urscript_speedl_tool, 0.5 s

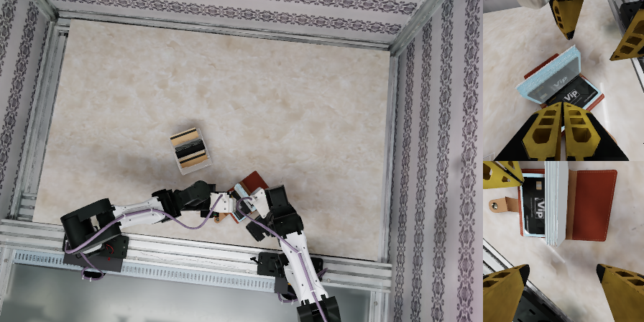R 74 1404 79, -22 96 14, 76 8 65, 92. L -40 1407 129, 77 63 7, -2 13 -99, 0. Camera 1451, 0 98 18, 100 0 0

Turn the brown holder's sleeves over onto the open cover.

speedl(in_tool([-0.004, 0.000, 0.002, 0.00, -0.01, 0.00]), a=5) # right
rq_move(0) # right
speedl(in_tool([-0.001, 0.000, -0.001, 0.00, 0.00, 0.00]), a=5) # left
rq_move(255) # left
